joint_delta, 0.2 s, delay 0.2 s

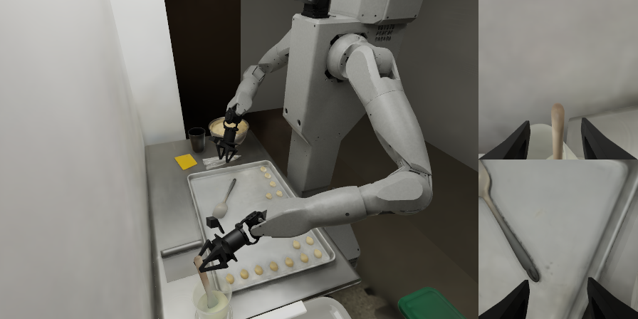R joints -18 -54 56 120 -91 -40 -43, 418 -115 112, 34 32 -88, 37 -91 -18, 50. L joints 9 57 -36 -91 35 7 -38, 652 468 181, 94 29 -17, 16 -84 -53, 45. Camera 693 948 883, -26 -78 -58, -95 31 0

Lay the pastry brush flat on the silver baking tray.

R317414684484270571365501 L500500500500500500500501
